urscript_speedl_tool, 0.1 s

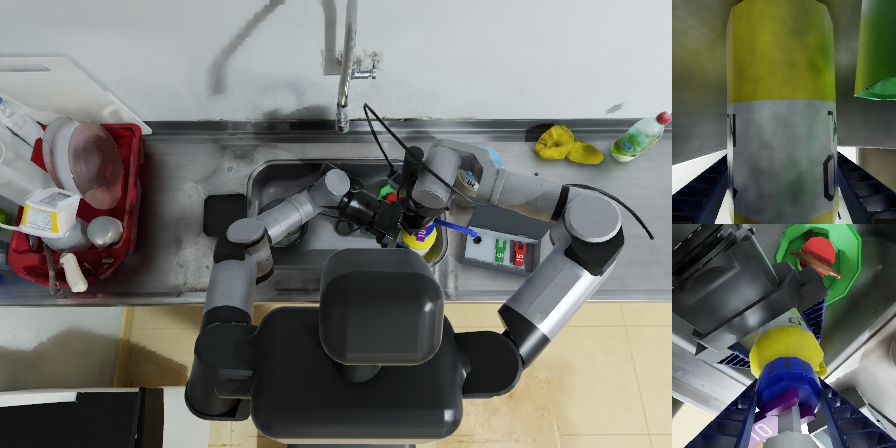R 208 1021 355, 0 100 2, 76 -1 65, 56. L 216 1104 350, 84 45 -29, 33 0 94, 88. Camera 1218, 0 94 33, 100 0 0

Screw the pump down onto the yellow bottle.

speedl(in_tool([-0.001, 0.004, 0.003, -0.03, 0.01, 1.16]), a=5) # right
rq_move(217) # right
speedl(in_tool([0.000, 0.000, 0.000, 0.00, 0.00, 0.00]), a=5) # left
rq_move(137) # left
